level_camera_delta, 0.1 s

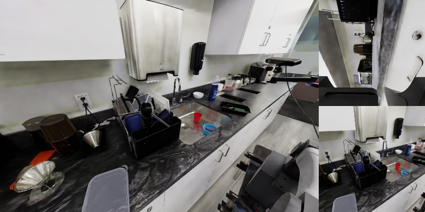R -82 451 28, -69 1 73, 2 100 1, 61. Camera 620, -1 47 88, 100 1 0

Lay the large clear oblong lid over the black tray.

R501510501500500500501
